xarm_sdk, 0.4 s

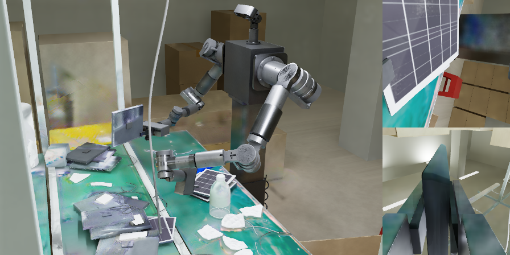R 531 -137 218, 75 66 10, -66 75 -1, 11. L 356 219 119, -69 -59 -42, -32 -27 91, 80. Camera 951 1735 944, -32 -88 -34, -94 35 0
right.set_servo_cartesian([531.0, -136.9, 218.0, -4.7, 84.2, 36.6])
right.set_gripper_position(113)
left.set_servo_cartesian([356.3, 218.9, 118.9, 114.8, 0.0, -49.6])
left.set_gripper_position(847)

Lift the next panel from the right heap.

right.set_servo_cartesian([432.1, -120.1, 206.8, -94.2, 61.0, -36.5])
right.set_gripper_position(0)
left.set_gripper_position(850)
